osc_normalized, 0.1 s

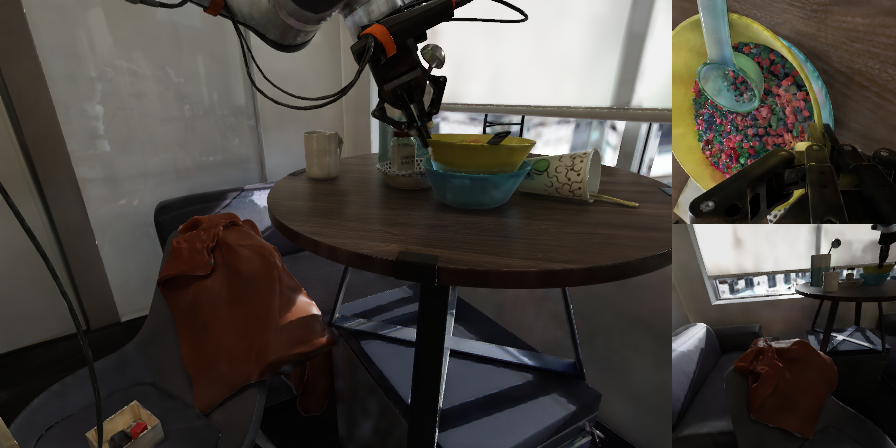R 647 -370 112, 21 -35 -91, -56 72 -41, 5. Camera 67 -609 209, 75 56 -36, 58 -81 -5

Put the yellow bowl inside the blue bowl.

[-0.002, 0.001, -0.021, -0.004, -0.001, 0.001, 1.00]
